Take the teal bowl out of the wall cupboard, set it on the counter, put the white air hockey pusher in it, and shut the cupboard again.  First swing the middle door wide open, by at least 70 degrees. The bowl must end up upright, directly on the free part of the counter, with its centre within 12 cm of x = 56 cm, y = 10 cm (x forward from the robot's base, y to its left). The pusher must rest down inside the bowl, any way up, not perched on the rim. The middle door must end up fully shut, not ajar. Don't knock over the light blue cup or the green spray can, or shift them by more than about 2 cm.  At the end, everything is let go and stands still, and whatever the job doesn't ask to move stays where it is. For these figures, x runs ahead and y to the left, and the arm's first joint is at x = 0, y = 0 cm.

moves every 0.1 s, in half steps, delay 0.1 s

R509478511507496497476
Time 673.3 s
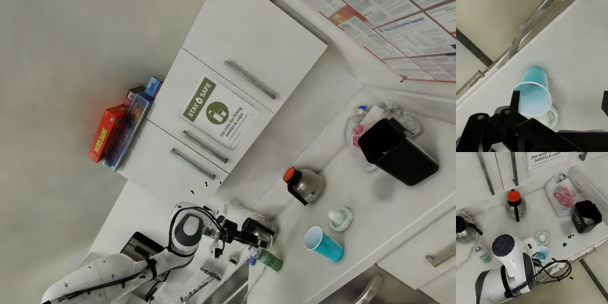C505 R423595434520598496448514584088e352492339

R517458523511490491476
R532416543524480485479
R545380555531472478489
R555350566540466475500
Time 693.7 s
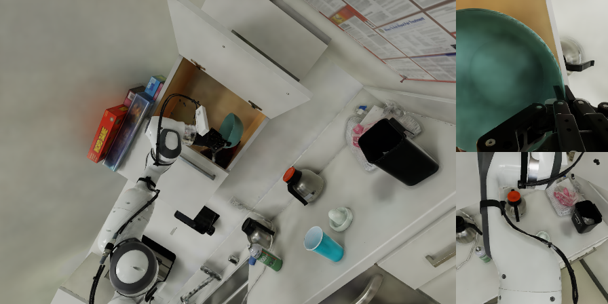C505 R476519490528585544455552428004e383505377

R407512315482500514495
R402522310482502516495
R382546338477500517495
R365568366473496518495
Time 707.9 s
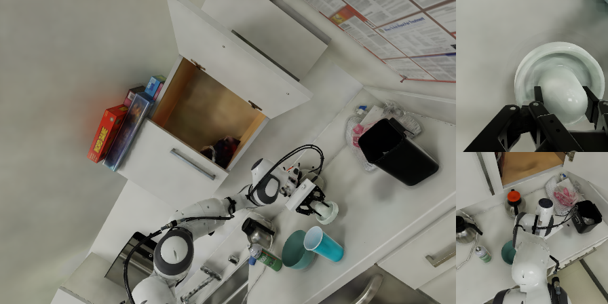C505 R476636469499600504400499507044e392524394

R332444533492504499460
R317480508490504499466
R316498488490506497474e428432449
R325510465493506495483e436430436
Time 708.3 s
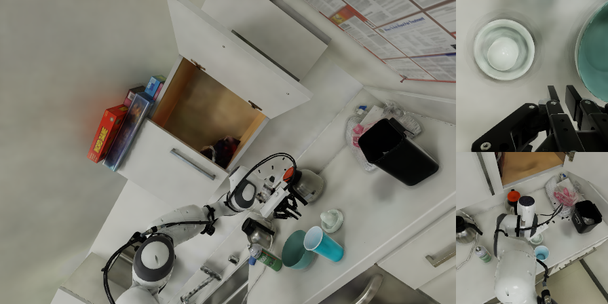C505 R451627478497600503400497507011e382515391

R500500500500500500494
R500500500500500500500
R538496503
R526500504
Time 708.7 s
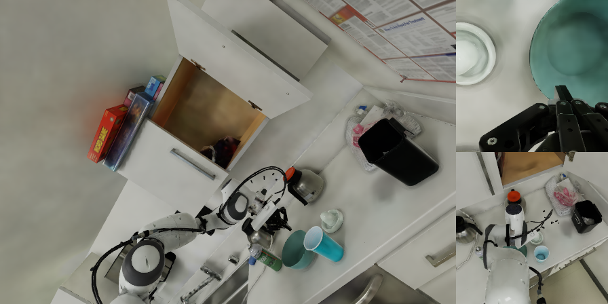C505 R439628477497600502400497507000e377511388

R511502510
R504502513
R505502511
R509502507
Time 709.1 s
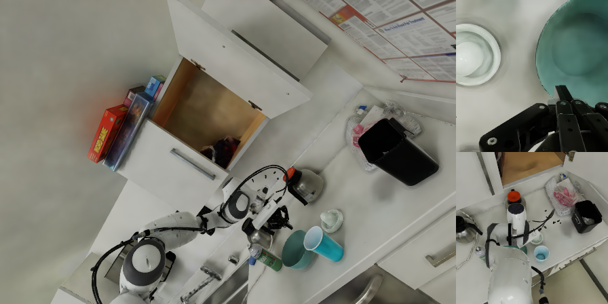C505 R440628477497600502400496507000e378511388

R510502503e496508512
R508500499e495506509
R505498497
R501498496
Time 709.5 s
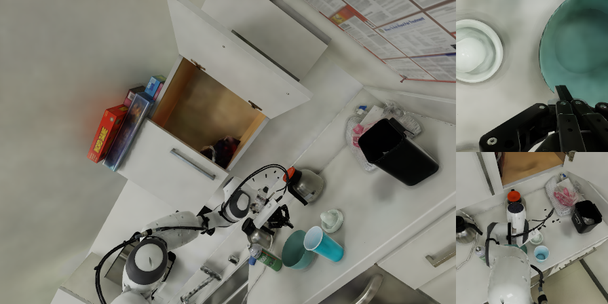C505 R441628478497600502400497507000e378512389

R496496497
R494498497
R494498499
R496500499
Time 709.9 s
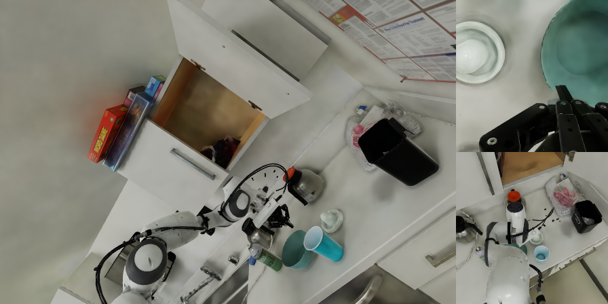C505 R441628478498600501400498507000e378512389

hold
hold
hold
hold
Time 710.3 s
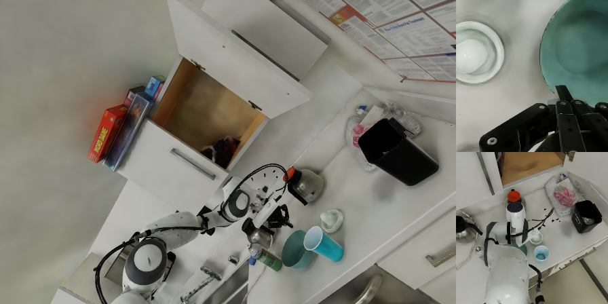C505 R441628478498600501400498507000e378512389

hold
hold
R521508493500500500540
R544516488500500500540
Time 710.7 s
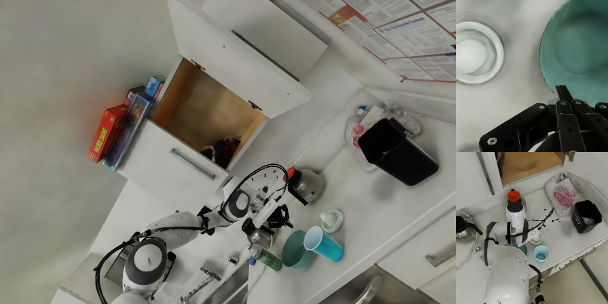C505 R441628478497600501400497507001e378512389

R588530478500502498540
R625542473500502498540
R647548474501502496540
R654550479501502496540
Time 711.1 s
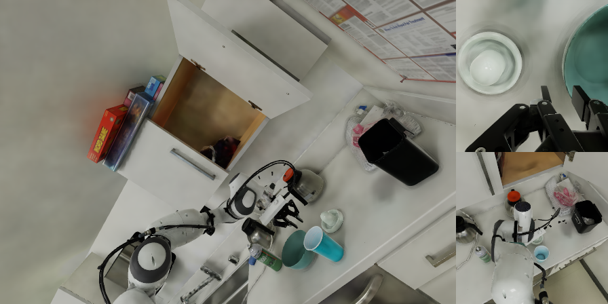C505 R451631473497600500400497508036e382515391

R627544490501502496537
R599534500501500496528
R557520510500500498516
R528508518500498500507
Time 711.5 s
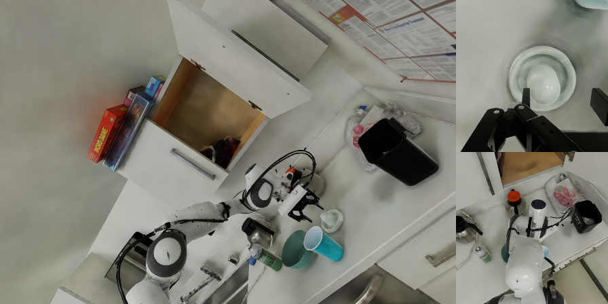C505 R470638468499600500400499510073e389522394

R512500518
R506496515
R507496511
R505498509
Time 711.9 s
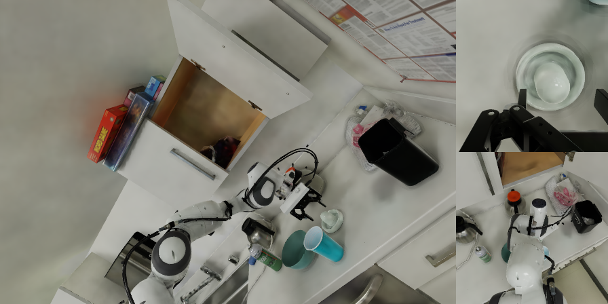C505 R472639470499600500400500509075e391524395

R505500507
R503502505
R504502503
hold
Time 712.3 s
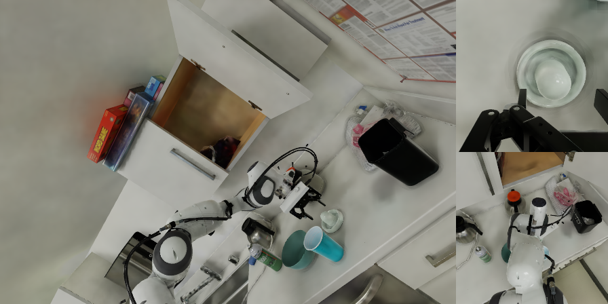C505 R472638471499600500400499509075e391525396

R500520500
R498538500
R498556500500500498494
R502568502500500498494
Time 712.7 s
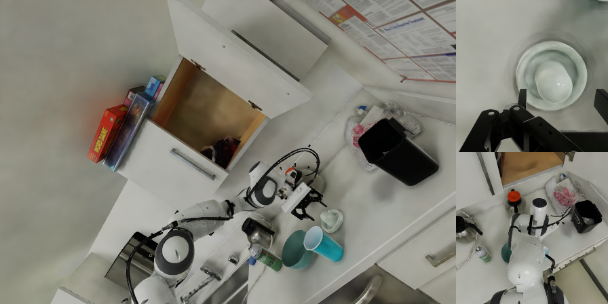C505 R472641470498600499400498509075e392526396

R505566505e517526510
R507560507e517526508
R511538508503500494500
R514518504503500492500
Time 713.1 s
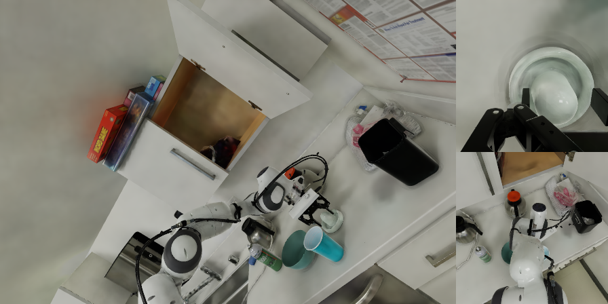C505 R471651470496600499400496509069e394530398

R513502506503500492500
R509496505503500492500
R507496505501500494500
R508498503501500494500
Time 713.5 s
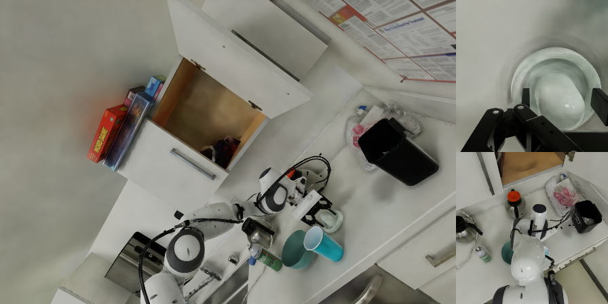C505 R471653470497600500400497509069e395531398

R504498501
R504498499
R501500496
R499500494
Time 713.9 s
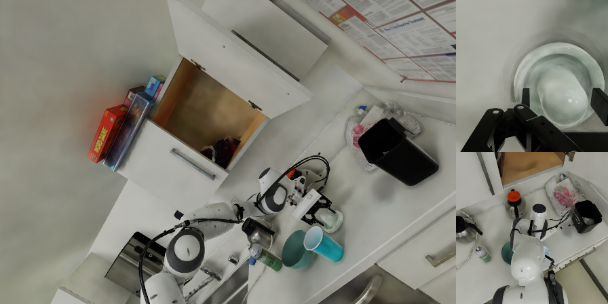C505 R472652471498600501400498509069e395531398

R497500493
R497500493
R497500495
R496500497
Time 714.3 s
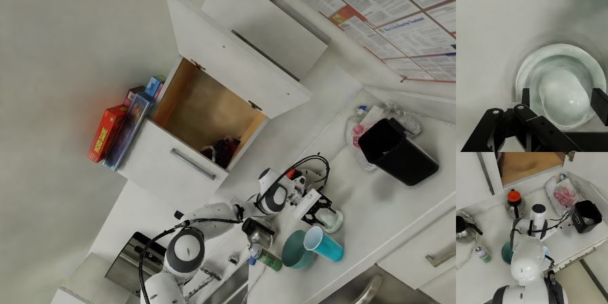C505 R473652471499600500400499509069e395531398

R496498497
R496498499
R498496500
R498496500
R498496500
R498496500
R498496500
hold
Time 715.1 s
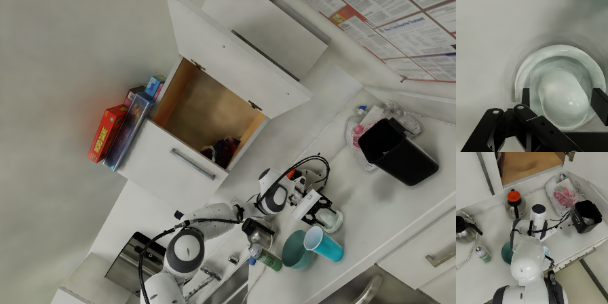C505 R472652471499600500400499509069e395531398

hold
hold
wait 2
R500500498500500500460
R500500498500500500460
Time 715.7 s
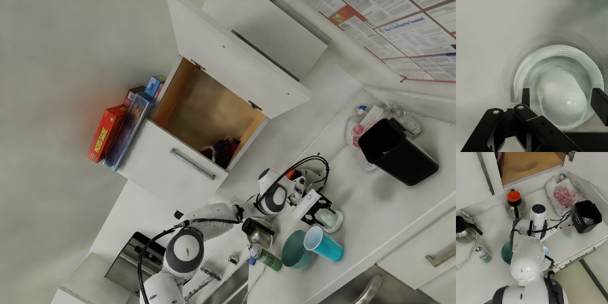C505 R472652471499600500400499509068e395531398

R500500498500500500460
R500500500500500500460
R502500500500500500460
R500500500500500500460
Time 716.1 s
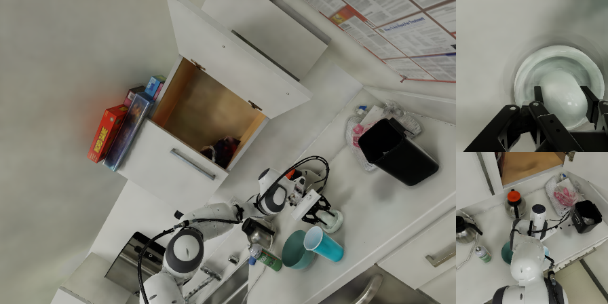C505 R472652471499600500400499509045e395531398

R500500500500500500460
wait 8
R500476500
R500450502
R500414502
R496386501
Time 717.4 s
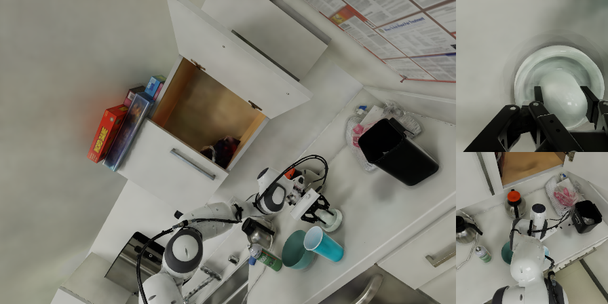C505 R473650471500600501400500509045e394529397

R478374501
R462372501
R421402505
R386434506
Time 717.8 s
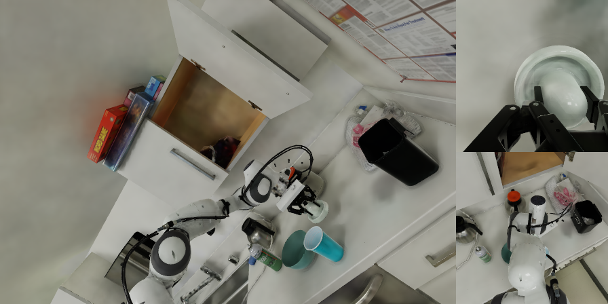C505 R471632473500600502400500509045e391522393

R356468502
R343488496
R344498486e443438449
R351498479e448438442
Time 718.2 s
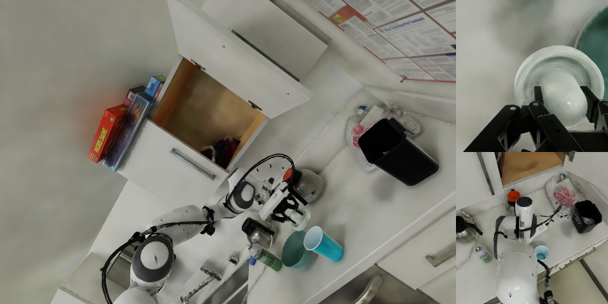C505 R451627476499600500400499509045e382514389

R361514472
R367526469
R405564472
R440596479
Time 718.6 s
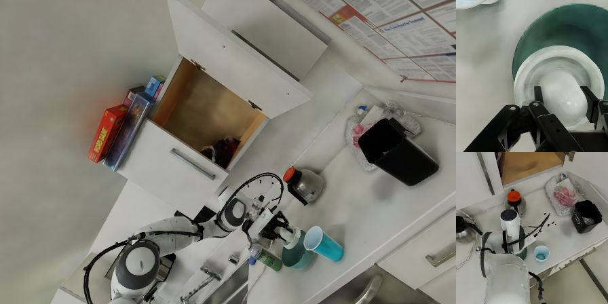C505 R429630473499600499400499509045e375508384

R477604489
R498602498
R507582509
R508566517
